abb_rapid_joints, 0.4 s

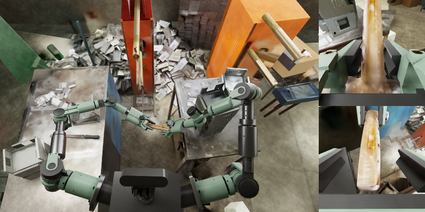R joints 28 72 -42 -111 44 13 79, 391 -82 188, 18 57 -80, 95 -31 0, 73. L joints 19 63 -6 -76 -150 45 90, 420 6 155, -29 -85 -43, -95 33 -1, 30. Camera -104 -48 1385, 49 1 -87, 3 -100 1
T_ROB_R: MoveAbsJ [28.0,72.3,-42.1,-111.2,44.4,13.0,78.7], vmax, fine, tool0;
T_ROB_R: g_MoveTo 73.2;
T_ROB_L: MoveAbsJ [19.3,62.6,-5.6,-75.7,-150.0,44.6,89.7], vmax, fine, tool0;
T_ROB_L: g_MoveTo 30.2;

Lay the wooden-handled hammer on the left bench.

T_ROB_R: g_MoveTo 75.4;
T_ROB_L: MoveAbsJ [4.1,47.7,1.9,-83.1,-143.4,52.7,88.2], vmax, fine, tool0;
T_ROB_L: g_MoveTo 0.0;
